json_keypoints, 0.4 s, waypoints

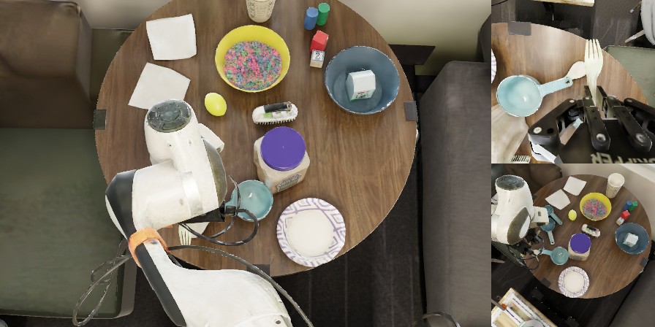R 397 251 123, -17 1 -98, -8 100 3, 15. Camera 147 117 1219, 30 1 -95, 4 -100 0
{"arm": {"points": [418.2, 249.1, 241.0, 398.8, 233.0, 122.3, 396.1, 268.4, 123.3]}}

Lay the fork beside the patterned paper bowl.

{"arm": {"points": [381.8, 221.5, 242.5, 370.0, 208.4, 123.4, 361.0, 226.3, 124.0]}}
